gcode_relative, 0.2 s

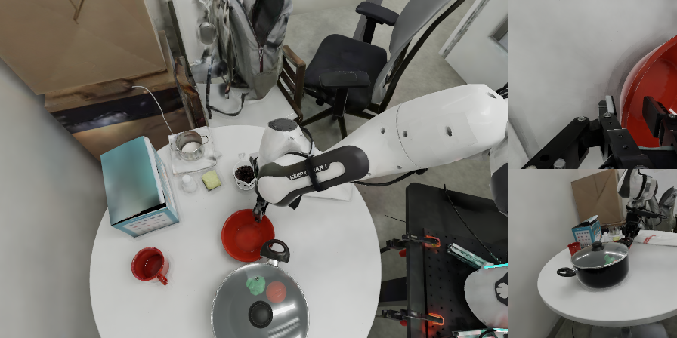R 644 -87 53, 4 38 -93, 16 91 38, 33. Camera 602 178 888, 11 -45 -89, -97 -24 0

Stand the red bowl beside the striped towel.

G91 G1 X0.0 Y-0.4 Z1.4 A0.0 B0.0 C0.0 S33.0
